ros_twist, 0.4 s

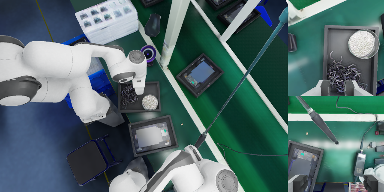R 334 -283 308, 2 -1 -100, 1 -100 1, 78. L 306 251 200, 1 0 -100, -40 -92 0, 19. Camera 174 -65 1072, 13 24 -96, 89 -46 0

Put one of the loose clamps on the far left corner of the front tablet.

right_twist: {linear: {x: 0.000, y: 0.000, z: 0.000}, angular: {x: 0.00, y: 0.00, z: 0.00}}
right_gripper: {position: 0.078}
left_twist: {linear: {x: -0.014, y: -0.023, z: -0.123}, angular: {x: 0.00, y: 0.00, z: -0.34}}
left_gripper: {position: 0.021}
